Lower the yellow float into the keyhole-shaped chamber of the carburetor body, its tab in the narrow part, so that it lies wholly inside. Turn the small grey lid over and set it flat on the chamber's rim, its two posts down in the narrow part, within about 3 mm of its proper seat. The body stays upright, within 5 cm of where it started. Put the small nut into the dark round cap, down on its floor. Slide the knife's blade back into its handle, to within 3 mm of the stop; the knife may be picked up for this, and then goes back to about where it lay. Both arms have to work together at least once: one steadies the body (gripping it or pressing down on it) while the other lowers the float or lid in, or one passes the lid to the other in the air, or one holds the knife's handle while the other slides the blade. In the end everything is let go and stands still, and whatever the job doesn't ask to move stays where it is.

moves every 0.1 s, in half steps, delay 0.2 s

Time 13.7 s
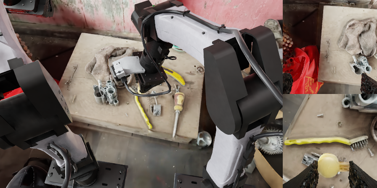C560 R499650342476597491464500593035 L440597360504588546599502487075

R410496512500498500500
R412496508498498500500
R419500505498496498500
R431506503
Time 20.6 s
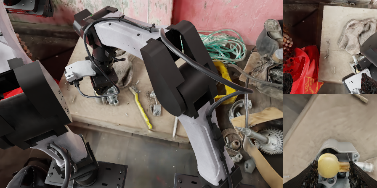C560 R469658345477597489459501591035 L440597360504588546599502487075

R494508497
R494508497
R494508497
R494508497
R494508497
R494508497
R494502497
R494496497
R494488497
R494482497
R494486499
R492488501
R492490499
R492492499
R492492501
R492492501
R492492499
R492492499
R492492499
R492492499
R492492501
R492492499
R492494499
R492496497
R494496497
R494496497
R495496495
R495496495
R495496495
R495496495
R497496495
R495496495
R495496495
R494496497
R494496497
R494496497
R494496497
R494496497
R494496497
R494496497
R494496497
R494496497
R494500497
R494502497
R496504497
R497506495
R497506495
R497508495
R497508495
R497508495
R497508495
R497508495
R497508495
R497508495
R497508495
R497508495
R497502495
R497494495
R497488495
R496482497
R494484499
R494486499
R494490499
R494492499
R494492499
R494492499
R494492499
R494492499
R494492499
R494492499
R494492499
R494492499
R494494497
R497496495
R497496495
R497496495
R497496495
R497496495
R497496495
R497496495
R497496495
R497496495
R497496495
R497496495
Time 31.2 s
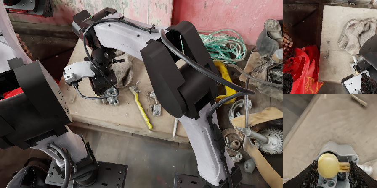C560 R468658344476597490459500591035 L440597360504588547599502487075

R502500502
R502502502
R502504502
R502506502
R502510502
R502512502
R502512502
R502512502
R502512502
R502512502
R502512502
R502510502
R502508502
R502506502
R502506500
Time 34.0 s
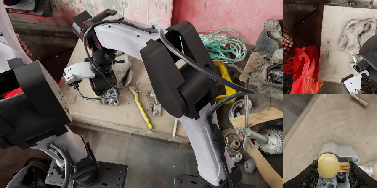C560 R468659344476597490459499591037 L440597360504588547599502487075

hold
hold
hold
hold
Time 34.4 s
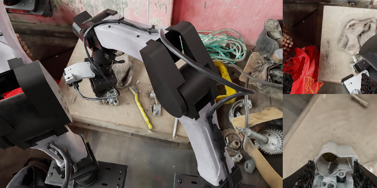C560 R468659344476597490459499591044 L440597360504588547599502487075

hold
R503502496
R505502497
hold
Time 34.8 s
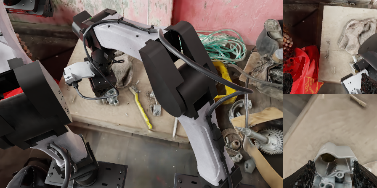C560 R467659345476597490459500591044 L440597360504588547599502487075

hold
hold
R500484500
R500468500
R500462502
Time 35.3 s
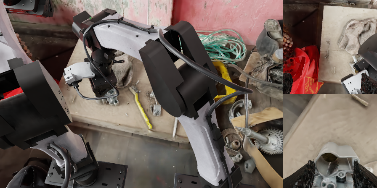C560 R468659344477597489459500591044 L440597360504588547599502487075

R502464500
R512472500500506498495
R518474500499512496495
R529474508501524494493
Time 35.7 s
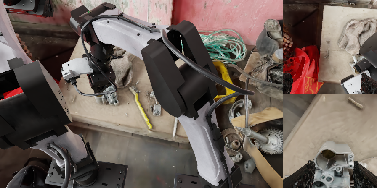C560 R467655345477597489459501591043 L440597360504588547599502487075

R538472517501534492493
R551476525501546490493
R561478529502554488495
R565480525502556486500
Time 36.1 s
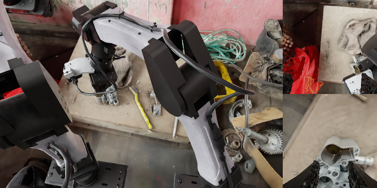C560 R470655345479597488466505594033 L440597360504588547599502487075

R566480521502558486500
R564478521502558486500
R564476521504558486500
R564476521504560486500
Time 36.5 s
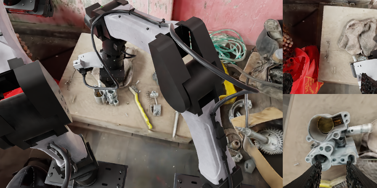C560 R478657348484598490491509599030 L440597360504588547599502487075

R566478519502560484500
R564478519502560484500
R566480519502558484500
R566478517502558484500
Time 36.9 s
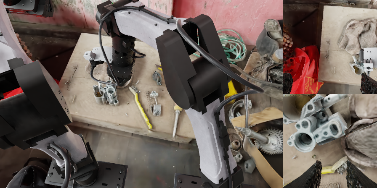C560 R486657352489599491518511598030 L440597360504588547599502487075

R566478517502558484500
R567478515500558482500
R566478517500558482500
R566478519500560482500
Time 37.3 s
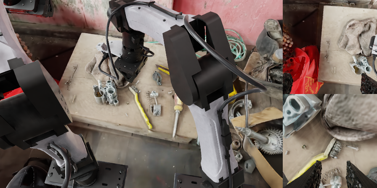C560 R494658355494599492544510589030 L440597360504588547599502487075

R563478523502560482500
R563482525502558482500
R562490521500552482500
R552496515500542484500
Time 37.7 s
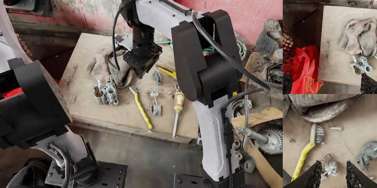C560 R503656358498600491569508572030 L440597360504588547599502487075

R547502513498534486500
R539506509498528486500
R535506511500524488500
R533504509500522488500
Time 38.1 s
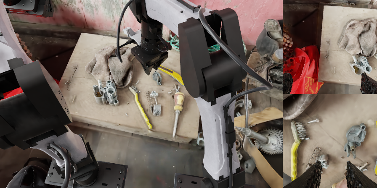C560 R508655360501599490580505560030 L440597360504588547599502487075

R531502508501520490500
R529502508501518490500
R529504508501516490500
R529506508499514490500
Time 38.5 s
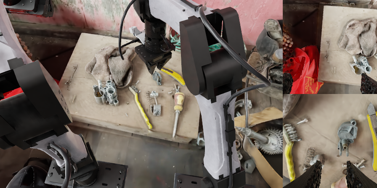C560 R511656361502599489585504553030 L440597360504588547599502487075

R525504508499512492500
R521502507501508492500
R518498504501506492500
R514496502503506492500
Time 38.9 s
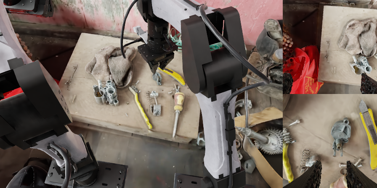C560 R513657362503599488587503549030 L440597360504588547599502487075

R514496502503506492500
R514498502501506494500
R512498502501504494500
R510498501
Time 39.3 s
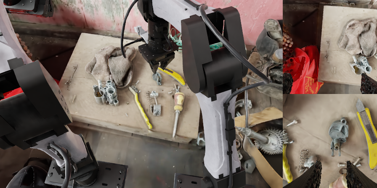C560 R513657362504599488588502548030 L440597360504588547599502487075

R506498501
R504498501
hold
hold
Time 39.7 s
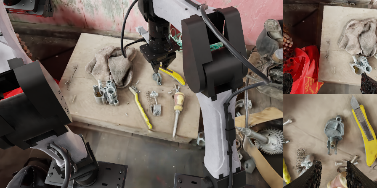C560 R515657362506599488589500546030 L440597360504588547599502487075

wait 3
R499506496
R499514492502498502500
R499526490
R497534490
R494528501506496503500
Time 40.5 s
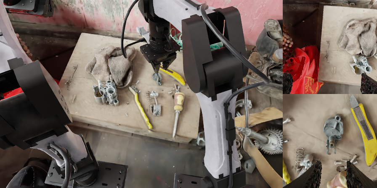C560 R515658361507599487589500546030 L440597360504588547599502487075

R491524509509496505500
R490522511509496505500
R491524509508496503500
R491524509508498503500
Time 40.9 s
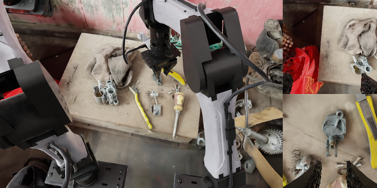C560 R516662359507599485589500546030 L440597360504588547599502487075

R491526509508498503500
R491530505506496503500
R491526505504496503500
R491520505504496503500
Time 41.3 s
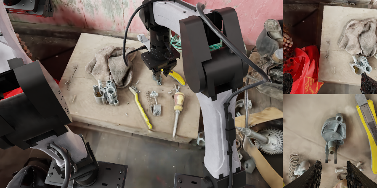C560 R516664360507599486589500546030 L440597360504588547599502487075

R493518505
R492518503
R492518503504496503495
R492518503504496503495
R494516501502498502492
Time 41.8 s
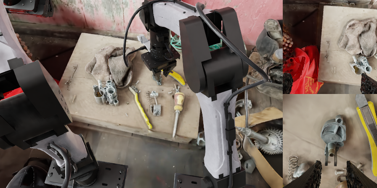C560 R516665360507599487589500546029 L440597360504588547599502487075

R495510503502498502492
R498506502502498502492
R498506500500498502492
R498504498498500502493
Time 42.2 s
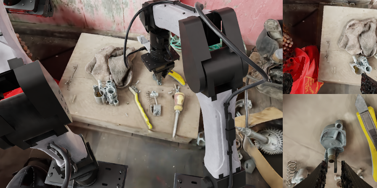C560 R516666361506599489589500546017 L440597360504588547599502487075

R498500500500500500494
R498500500500500500495
R500500500500500500495
R500500500500500500506
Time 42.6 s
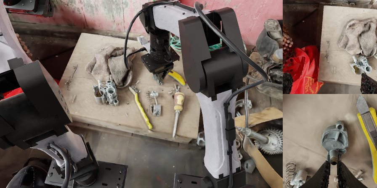C560 R516667361506599489588500547013 L440597360504588547599502487075

hold
hold
hold
R500484500 L504504501503498496500
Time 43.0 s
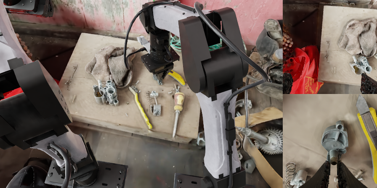C560 R516667361506599489588500547012 L440597360504588547599502487075

R500468500 L510506501505496495500
R500460500 L520512501510492487500
R500452500 L530512502517486480500
R501442496 L542508504524480471500
R501436492 L549504509531478466500
R503426490499498504500 L553506513534478460500
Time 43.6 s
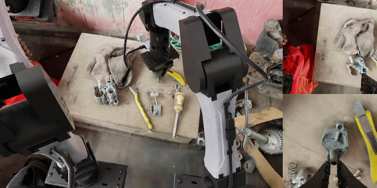C560 R515665362506599490588500547012 L442601359507588547600497492075

R504422488503496508500 L556506518534478456500
R504422486508490517500 L558506522533480454500
R499418490515486526500 L559504522531482452500
R501422490519484537500 L561502523529486450500
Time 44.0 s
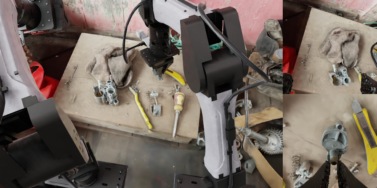C560 R515661362505599489587501549012 L450607358516579559597477505075

R499434496524482544500 L562502521529488448500
R493446505530478549500 L564500521528490447500
R484450512533476551500 L564500519526492445500
R479446517535474553500 L564496519524496445500
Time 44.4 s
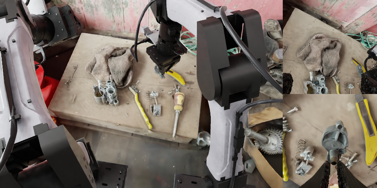C560 R518655358491599494583511555012 L458612358527569567588454511075

R477442521539474556500 L564496517522498444500
R477440521539474556500 L564496517518502444500
R477440519539474556500 L567496513518504444500
R475434521541472556500 L565496513514508443500
